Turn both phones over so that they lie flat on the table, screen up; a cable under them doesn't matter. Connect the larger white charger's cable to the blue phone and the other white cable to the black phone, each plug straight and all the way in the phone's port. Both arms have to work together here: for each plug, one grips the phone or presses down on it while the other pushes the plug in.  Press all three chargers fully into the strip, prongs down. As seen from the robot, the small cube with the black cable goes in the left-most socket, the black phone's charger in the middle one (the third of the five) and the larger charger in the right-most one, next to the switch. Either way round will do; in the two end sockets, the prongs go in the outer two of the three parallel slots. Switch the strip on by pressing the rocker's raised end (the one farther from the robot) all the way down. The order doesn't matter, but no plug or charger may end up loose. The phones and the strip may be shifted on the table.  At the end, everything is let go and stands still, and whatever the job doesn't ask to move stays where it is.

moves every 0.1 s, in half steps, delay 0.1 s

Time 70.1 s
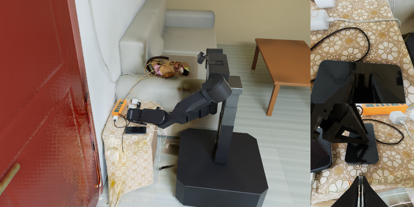C535 R496810637417549526530501595006e596787664 L473809648518568571597500475028e510744566

L500520484494498499500
L500520484494498499500
L500522484494498499500
R494502503 L500520484494498499500
R490502503 L500520484492498499500
R491500505 L500520484492498499500
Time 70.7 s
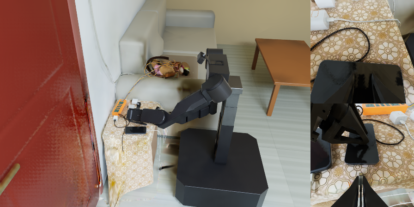C535 R495810637417549526530501595006e596787665 L473809648518568571597500476028e510744566

R489502508e478498517 L500520484494498499500
R487504512e474498520 L500520484494498499500
R487498508 L500520484494498499500
R494498503 L500520484494498499500
L500520484494498499500
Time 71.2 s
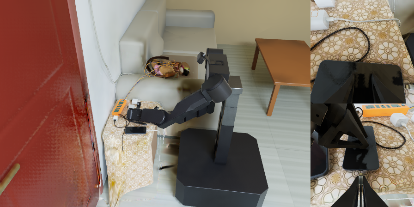C535 R492810638416548526530500596006e592787668 L473809648518568571597500475028e510744566

Re489498508 L500520482494498499500
Re489498508 L500520484494498499500
R498496500 L500520482494498499500
R500500502 L500520482494498499500
L500520484494498501500
